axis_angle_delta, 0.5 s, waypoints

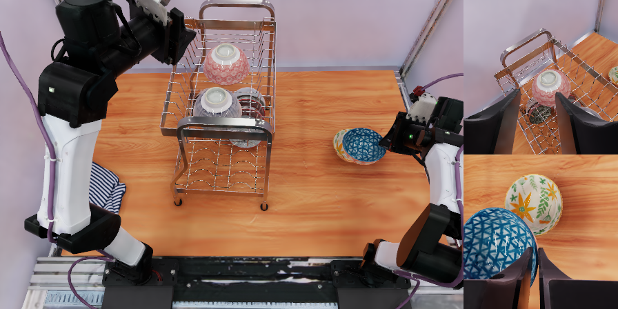R 319 -360 170, 69 19 -70, -1 -96 -27, 4. L 325 139 554, 81 -57 -12, -59 -78 -21, 42. Camera -189 30 962, 51 3 -86, 1 -100 -3

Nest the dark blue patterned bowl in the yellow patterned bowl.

right position: 4.2 -0.8 0.8; rotation: -0.04 -0.95 -0.32 2.7; gripper: 0.0
left gripper: 4.2
